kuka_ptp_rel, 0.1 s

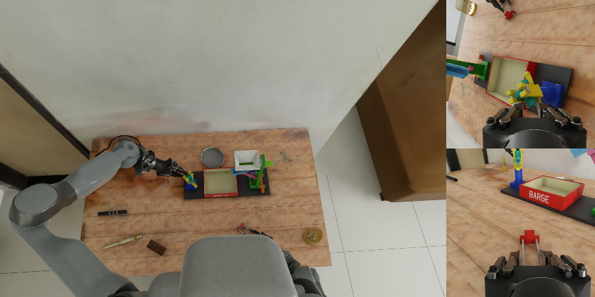R joints 63 -68 -141 121 4 -2 -34, 256 -136 18, 62 59 -51, 69 -73 0, 36. L joints 140 44 -78 -83 13 -45 10, 499 135 121, -2 -65 -76, -25 74 -63, 25. Camera 48 -18 1272, 44 -2 -90, -4 -100 0

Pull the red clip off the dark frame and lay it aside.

R: PTP_REL {A1 0.02, A2 0.05, A3 0.03, A4 0.05, A5 0.07, A6 -0.10, A7 -0.08}
R: GRIP(33.0)
L: GRIP(24.3)
